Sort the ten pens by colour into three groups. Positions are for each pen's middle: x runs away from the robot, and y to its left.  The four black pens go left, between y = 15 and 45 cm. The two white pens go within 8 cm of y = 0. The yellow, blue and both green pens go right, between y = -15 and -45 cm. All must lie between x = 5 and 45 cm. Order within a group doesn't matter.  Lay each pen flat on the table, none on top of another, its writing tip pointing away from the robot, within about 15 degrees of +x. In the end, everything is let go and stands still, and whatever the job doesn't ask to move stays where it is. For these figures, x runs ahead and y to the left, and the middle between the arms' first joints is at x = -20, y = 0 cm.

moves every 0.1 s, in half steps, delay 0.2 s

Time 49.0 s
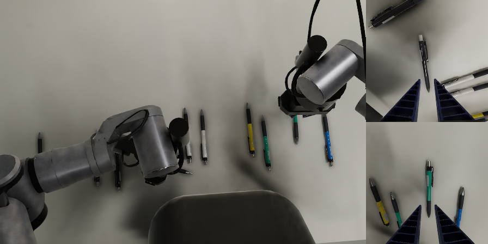C578 R569777312500600500600500503027e604682267 L489777283500600499530501595026e426700260

L496504498500492500500
hold
hold
hold
R500518500 L498516502
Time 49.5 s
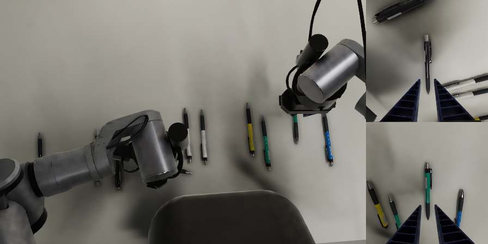C578 R570778313500600500600500502027e603683268 L488778282500600499523501597026e425701258

R500536500 L500534500500502500500
R502538496 L498538496
R502528498 L500530496
R502518500 L500520498
R502512498 L502512496
R502506498500500500473 L502506498500500500473
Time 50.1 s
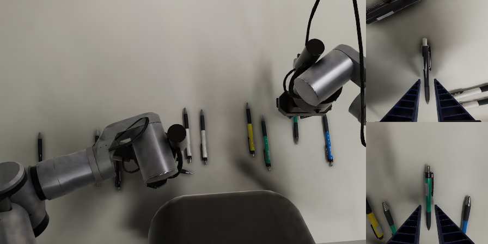C578 R570785313500600500600500502027e601686268 L488785282500600500524500597026e426703257

R500502498500500500473 L502502498500500500473
R500502500500500500486 L502500498500502500486
R500500500500500500493 L502500498500502500492
R500500500500500500493 L502500498500500500492
R500500500500500500493 L502500498500500500492
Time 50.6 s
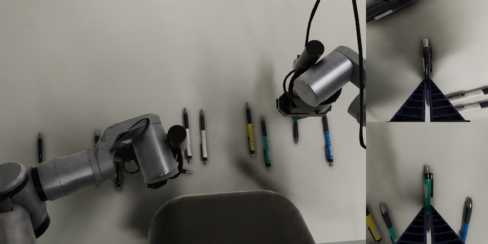C578 R570786313500600500600500502009e601686267 L488786282500600500524500597008e426703257

R500486500 L502486498
R500472500 L500472500
R498452502 L498452504
R496438504 L498440506
R498458504 L500460506
R498486504 L500486506
L496498502
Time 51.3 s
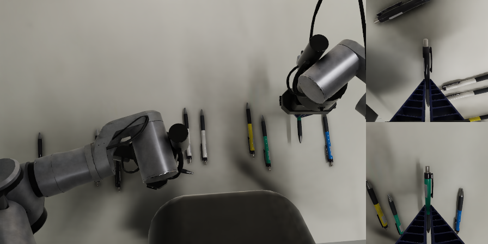C578 R570777313500600500600500501009e603683267 L488777281500600499524501597008e425701258

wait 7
R500498500500544500493 L500500500500484500492
R500498500500588500493 L500500500500468500492
R500502498500600500493 L500502498500462500492
R502502498500600500493 L504502496500462500492
R500502498500598502493 L504502496498464500492
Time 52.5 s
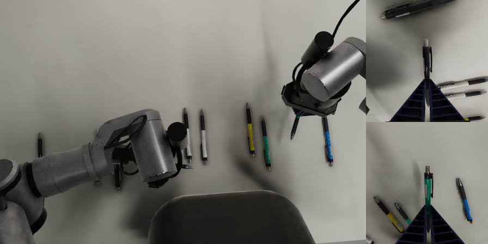C578 R570776313500600500592500460009e604683266 L487776282500600500508500600008e425701258

R500502498500598502493e506526474 L504502496498464498492
R502502500500600500493e504528472 L502502498500462498492e498502496
R498500498500600502493 L502502496500462500492e498500498
R500500498500598500493 L500500500500464500492
R500502498500598500493 L502500500500464500492
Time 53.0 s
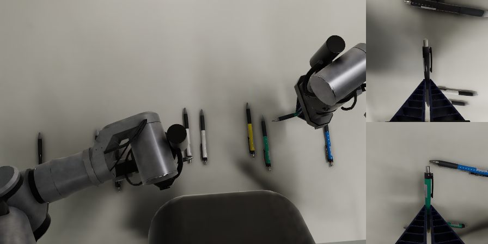C578 R570776314500600500519500402009e606688261 L488776282501600499472501596008e425704255

R505502490500570500493 L476502500500462500492
R513500481500544500493e510516469 L448502502500462500492
R518500477500538500493e513516465 L431502507500462500492e446486476
R514502477500538502493 L435502507500462500492e448484478
R516502477500538500493 L435502507500462500492
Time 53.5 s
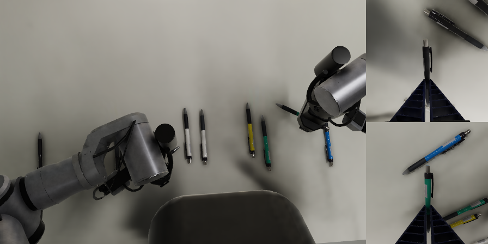C578 R572776311500600500453500412009e608691255 L480776283500600500440500580008e421705251

R520502477500538498493 L436502503500462498492
R518504477500536500493 L435504505500462498492
R518506477500536500493 L435504505500460500492
R520508479500538500493 L435506505498460500492
R517510481500538500493 L435506505498462500492
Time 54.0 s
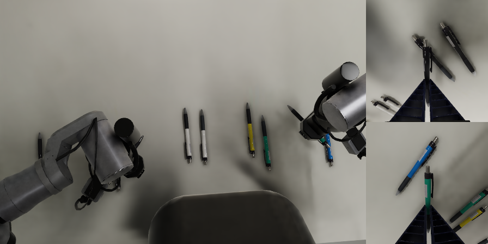C578 R576777305499600500425499434009e611693247 L463776285500600500416500554008e409701244

R515514483502538498493 L433510505500462500492
R511516483502538500493 L433512505500460500492
R507520484500536502493e488526473 L436516503500462500492
R507520490500532500493e486526479 L444516504500468500492
R505516492500524500493 L460514501498476500492
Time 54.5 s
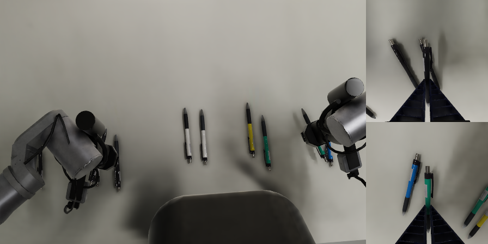C578 R579780301500600501406500465009e612696240 L446777287501600501402500521008e402699236

R506514494500522500493 L470514502498478500492
R504514496500524500493 L474516502500476500492
R504512498500520500493 L476518500500478500492
R504508498498516500493 L482514499500484500492
R504508498498508500493 L490514499500492500492
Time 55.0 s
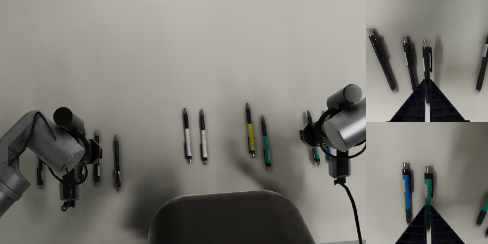C578 R580783300499600501401499487009e609700237 L437781288500600500400500498008e400699233

R502508500 L496514500
R502506502 L498514498
R502506500 L498516498
R502506500 L498516498
R502506498 L496514498
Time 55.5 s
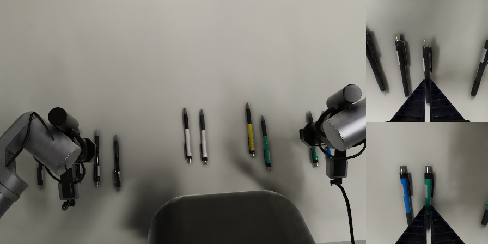C578 R580785299499600500400499492009e608701237 L434783289500600501400500492008e400699231

R500506498500500498515 L498510496500500500514
R502504498500500498515 L500508496500500500514e507510492
R500502498500500500511 L502506496500502500511
L502504496
hold
